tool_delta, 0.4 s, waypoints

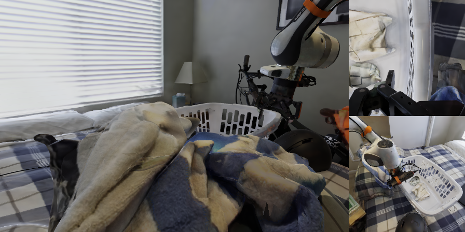R 357 235 796, -14 98 11, 77 18 -62, 89. Camera 484, 0 25 97, 100 -1 0

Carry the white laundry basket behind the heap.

R505492523499500500500
